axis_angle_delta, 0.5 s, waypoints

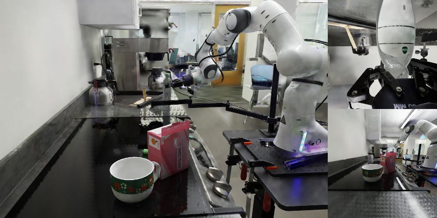R 466 -594 153, 97 9 -21, -9 100 1, 58. Camera 581 823 424, -7 -96 -29, -100 7 0

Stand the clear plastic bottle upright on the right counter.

position: -0.1 0.1 -0.5; rotation: -0.18 0.98 0.08 0.5; gripper: 8.8
